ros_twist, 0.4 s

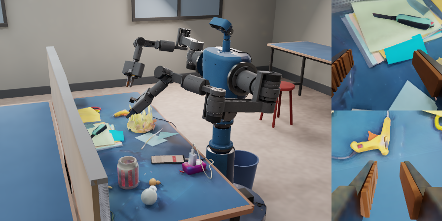R 387 -536 172, 38 28 -88, 60 -80 0, 19. L 517 -29 174, 61 -40 -69, -48 -87 9, 57. Camera 950 1675 828, -32 -88 -34, -94 35 0

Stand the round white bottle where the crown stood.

right_twist: {linear: {x: 0.000, y: 0.000, z: 0.000}, angular: {x: 0.00, y: 0.00, z: 0.00}}
right_gripper: {position: 0.020}
left_twist: {linear: {x: 0.134, y: 0.590, z: 0.026}, angular: {x: -0.10, y: 0.31, z: 1.72}}
left_gripper: {position: 0.058}
